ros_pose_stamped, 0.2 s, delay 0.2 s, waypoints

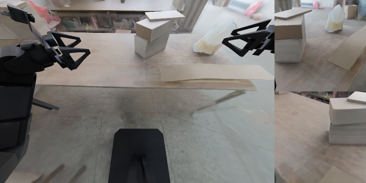R 537 -327 385, 72 64 -25, 66 -75 -1, 99. L 511 232 363, 61 -78 -9, -79 -62 0, 99. Base. Camera 218 24 526, 50 0 -86, 0 -100 0
right_pose: {position: {x: 0.5367, y: -0.3271, z: 0.3851}, orientation: {x: -0.742, y: -0.276, z: -0.570, w: 0.222}}
right_gripper: {position: 0.0990}
left_pose: {position: {x: 0.5114, y: 0.2317, z: 0.3632}, orientation: {x: 0.663, y: -0.321, z: 0.607, w: 0.297}}
left_gripper: {position: 0.0992}
base: {forward: 0.0000, left: 0.0000, turn_left: 0.000}

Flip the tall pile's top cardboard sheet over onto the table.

right_pose: {position: {x: 0.5372, y: -0.3282, z: 0.3842}, orientation: {x: -0.742, y: -0.278, z: -0.570, w: 0.219}}
left_pose: {position: {x: 0.5117, y: 0.2320, z: 0.3631}, orientation: {x: 0.667, y: -0.315, z: 0.606, w: 0.299}}
base: {forward: 0.0188, left: -0.0063, turn_left: 0.000}
